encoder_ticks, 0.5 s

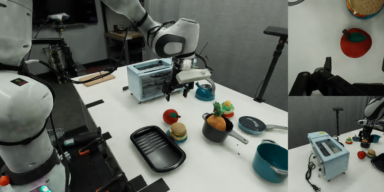R joints 34 22 -32 -119 27 136 -92, 585 43 148, 1 11 -99, -97 24 2, 84. Camera 101 -452 554, 45 74 -50, 84 -54 -4
2429,2302,1680,697,2360,3596,997,84

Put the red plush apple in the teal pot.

2489,2333,1672,664,2301,3659,1101,83
